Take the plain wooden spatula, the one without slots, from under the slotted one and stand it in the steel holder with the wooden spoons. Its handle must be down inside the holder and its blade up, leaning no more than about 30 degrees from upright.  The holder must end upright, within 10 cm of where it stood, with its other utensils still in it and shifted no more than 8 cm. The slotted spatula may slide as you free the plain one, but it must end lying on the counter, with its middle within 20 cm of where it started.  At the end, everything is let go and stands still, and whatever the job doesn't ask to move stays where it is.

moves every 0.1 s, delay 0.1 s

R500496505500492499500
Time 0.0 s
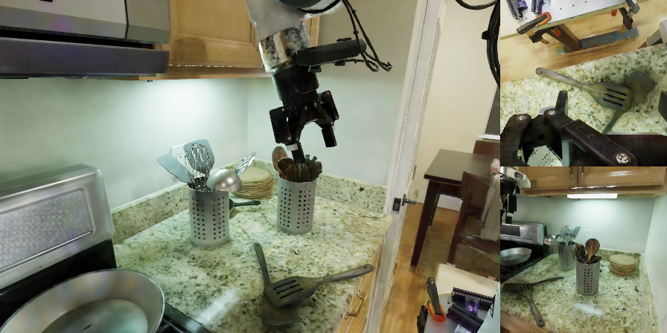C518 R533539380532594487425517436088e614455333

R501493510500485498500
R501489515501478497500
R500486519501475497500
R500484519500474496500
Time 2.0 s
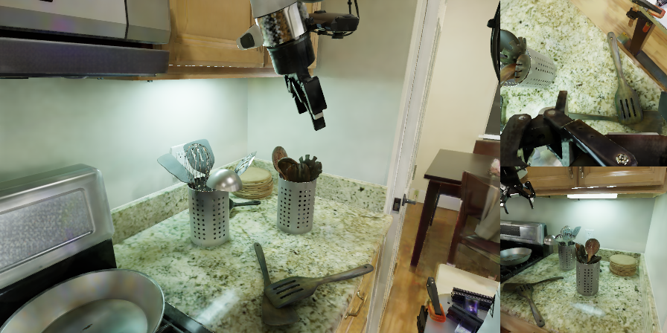C518 R533525399537589525518520404088e616455333

R503497504501497501500
R503497503
R502498502
hold
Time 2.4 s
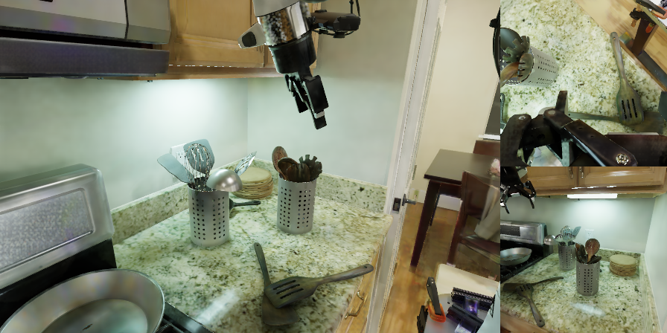C518 R534525400536589527520520404088e617455332

hold
hold
hold
hold
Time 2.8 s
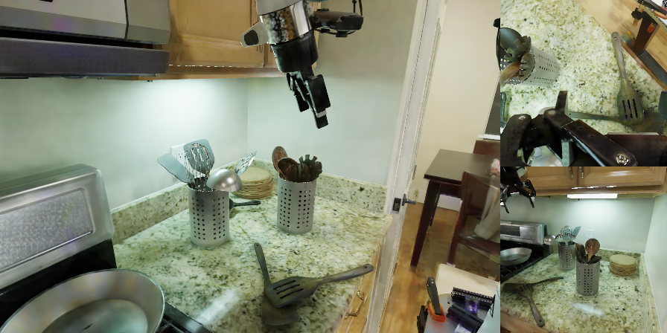C518 R534525400535590527521521405088e618455332

R496515502501495498495
R493529503501490497495
R491541503502486496495
R490549503502484495495
R490551503502483495495
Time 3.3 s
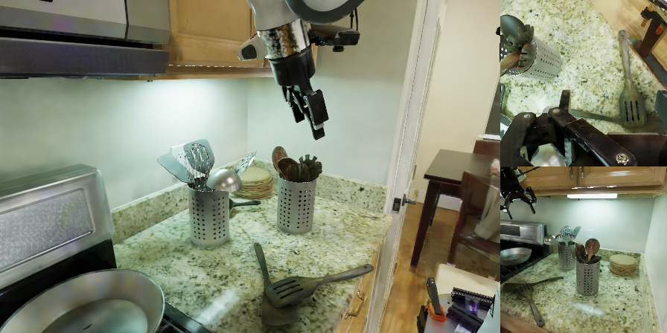C518 R532532401534588532531522407082e618455332

R490548503501483495500
R490547503501483495496
R489547503501482495500
R490543502502483495500
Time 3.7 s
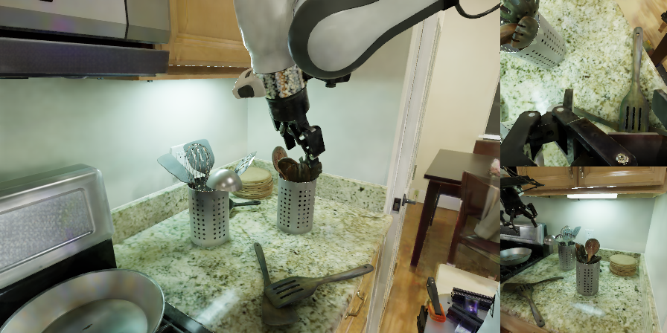C518 R529546402531587540548522415076e616455333

R489545502502482495495
R489546501501482495495
R489541501501484495500
R489542501501483495495
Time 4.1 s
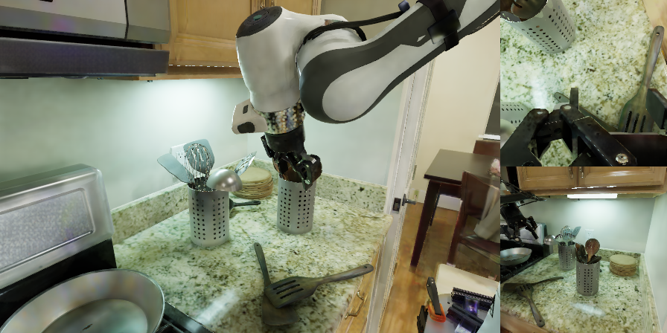C518 R527559403526584547564521426068e613455335

R488544501501482495495
R489539500501484495500
R489541499500483495495
R487543499500481494495
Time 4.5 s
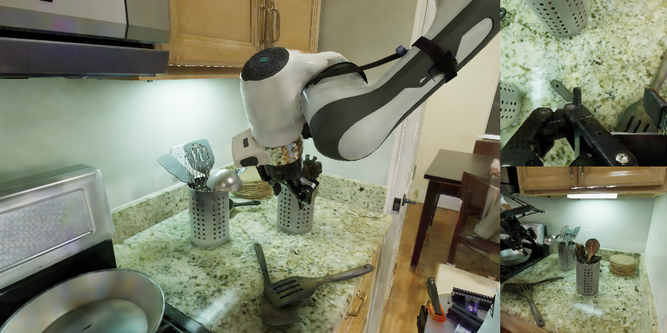C518 R524571403520583552577519440063e608455338

R489536500500485495500
R489539500500484494495
R488542501499482494495
R490533501499486496500
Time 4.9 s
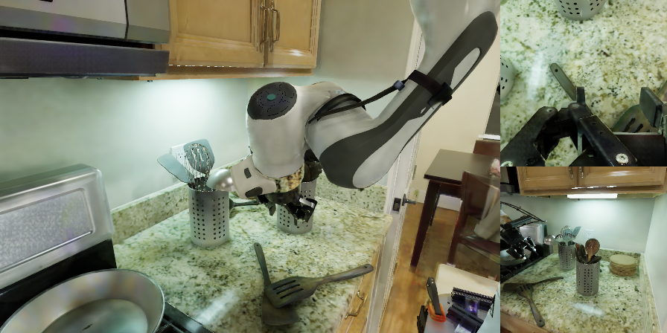C518 R521582403514581556588515456055e602456341

R490537501499484495500
R489538502499482495500
R487542501499478494492
R488543500498478494492
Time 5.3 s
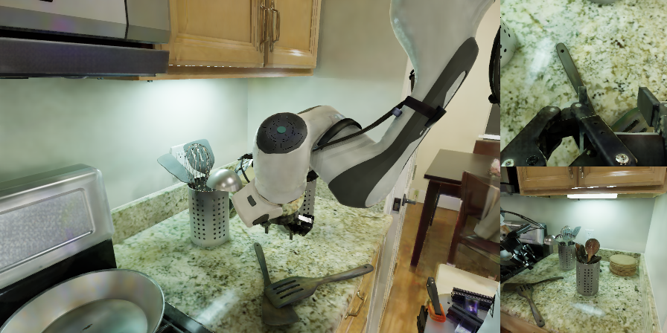C518 R518592402507581559596510475053e595457345

R491534501498485496494
R491530501498487496500
R490525502498488497500
R489522502499488498500
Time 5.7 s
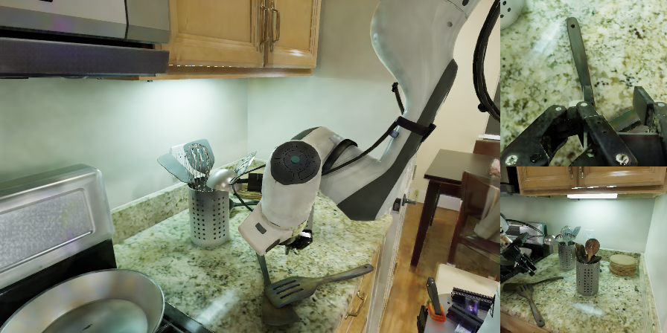C518 R517602400500581559600504495045e589459349

R490517504499492499500
R490515505499493499493
R489513505499494500493
R489513505499494500495
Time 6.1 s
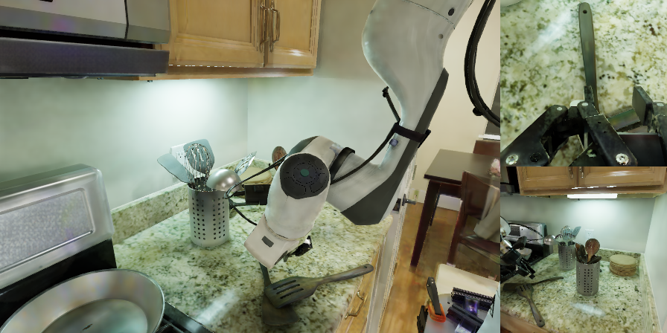C518 R516606399495581558600501508041e586460351

R490513505499495500500
R490514505499495500500
R490514505499495500500
R491511505499497501500
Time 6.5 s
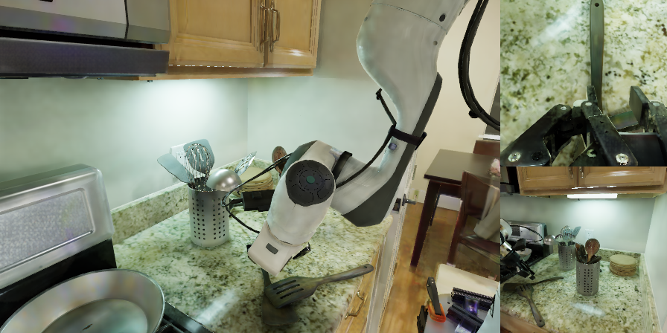C518 R515609398491581557599499517039e584461353

R492508506
R492506506499502502500
R492504507499503503500
R493503507499504503500
